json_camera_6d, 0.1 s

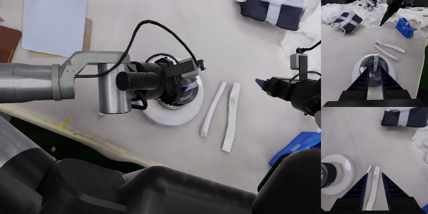R 338 -88 822, -32 -40 86, 94 0 35, 44. L 69 -73 732, 62 -9 78, 26 96 -10, 31. Camera 849, 29 -14 -95
{"right": {"position": [0.338, -0.088, 0.822], "rotation": [0.137, -0.916, -0.378, 0.938, -0.003, 0.346], "gripper": 0.044}, "left": {"position": [0.069, -0.073, 0.732], "rotation": [0.744, -0.260, -0.615, 0.257, 0.962, -0.096], "gripper": 0.031}}

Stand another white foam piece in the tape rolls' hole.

{"right": {"position": [0.327, -0.088, 0.833], "rotation": [0.184, -0.937, -0.296, 0.935, 0.074, 0.347], "gripper": 0.045}, "left": {"position": [0.049, -0.090, 0.710], "rotation": [0.746, -0.257, -0.615, 0.259, 0.962, -0.087], "gripper": 0.031}}
